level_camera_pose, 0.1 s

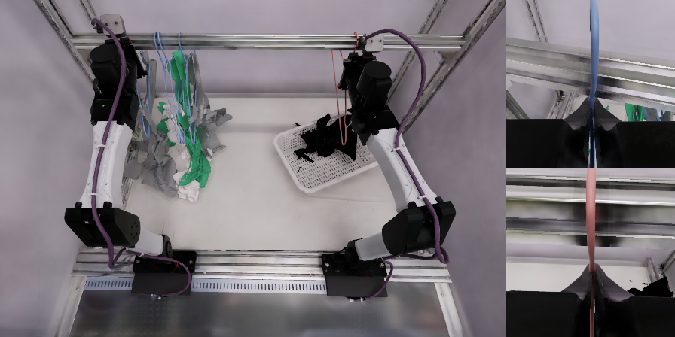R 260 537 645, 0 0 100, 100 0 0, 4. L -339 493 643, -20 2 98, 98 0 20, 4. Camera 957, -1 87 50, 100 1 0
R565634411500500600600500500004 L415623411480502598598500520004

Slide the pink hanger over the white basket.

R566635411502501600600500498000 L415623411480502598598500520000
